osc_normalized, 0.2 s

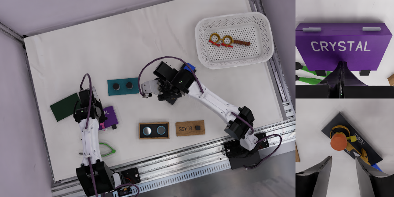R 333 -28 127, 0 26 -97, 100 -5 -1, 35. L 291 309 54, 9 1 -100, 7 -100 -1, 0. Camera 219 108 1322, 8 -2 -100, -26 -97 0

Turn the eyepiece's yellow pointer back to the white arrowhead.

[0.023, 0.005, -0.003, -0.033, 0.022, -0.227, 0.26, 0.000, 0.000, 0.000, 0.000, 0.000, 0.000, 1.00]
